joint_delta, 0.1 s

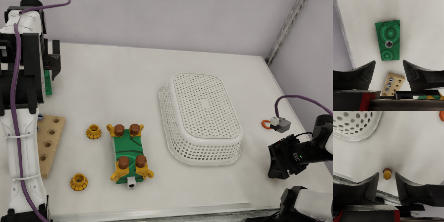R joints -31 57 26 -41 -25 -52, 169 -352 32, 45 21 -87, 42 -91 0, 53. L joints 5 127 110 -48 -4 0, 501 359 77, 42 10 -90, 12 -99 -6, 90. Camera -249 190 731, 66 -24 -71, -15 -97 19

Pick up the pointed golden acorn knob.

R500500500500500500501 L507517473594514459501
